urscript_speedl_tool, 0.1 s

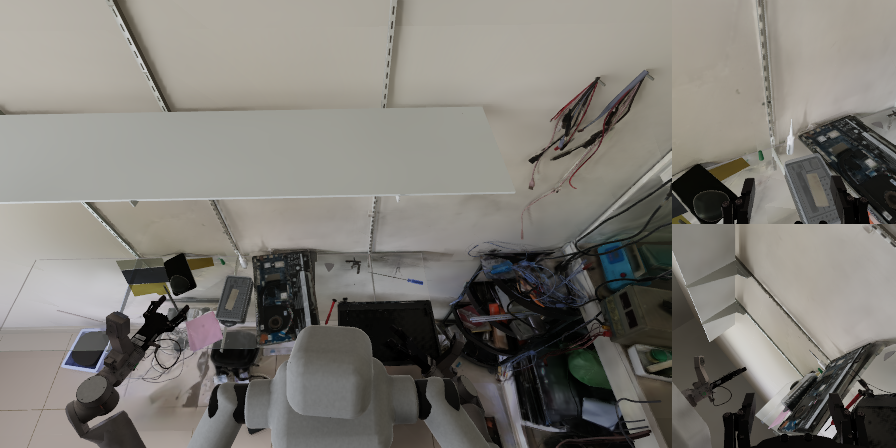R 168 1051 292, -76 -34 55, 21 67 71, 69. L -459 930 344, 36 24 90, 93 -1 -37, 70. Camera 1182, 0 83 55, 100 0 0

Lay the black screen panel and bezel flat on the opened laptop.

speedl(in_tool([-0.046, -0.032, -0.010, -0.02, 0.39, 0.20]), a=5) # right
rq_move(1) # right
speedl(in_tool([0.000, 0.000, 0.000, 0.00, 0.00, 0.00]), a=5) # left
rq_move(0) # left
